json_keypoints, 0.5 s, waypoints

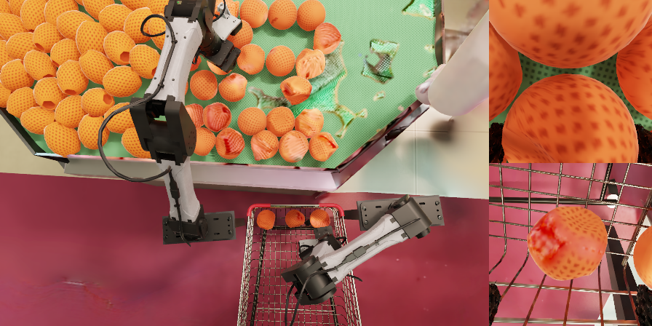R -112 -114 -384, -11 -6 -99, 99 6 -12, 93. L 457 164 94, 12 -10 -99, -63 -78 0, 84. Camera 15 30 896, 17 11 -98, -7 -99 -12
{"right": {"points": [-98.4, -107.3, -265.4, -167.9, -117.4, -377.9, -55.7, -110.9, -391.0]}, "left": {"points": [442.6, 175.0, 212.5, 424.3, 123.3, 93.9, 489.5, 203.8, 93.9]}}

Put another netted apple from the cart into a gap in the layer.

{"right": {"points": [-104.3, -108.5, -322.9, -176.2, -118.4, -434.2, -63.7, -108.0, -449.4]}, "left": {"points": [427.3, 177.9, 259.6, 423.5, 126.9, 141.0, 483.2, 201.0, 145.5]}}
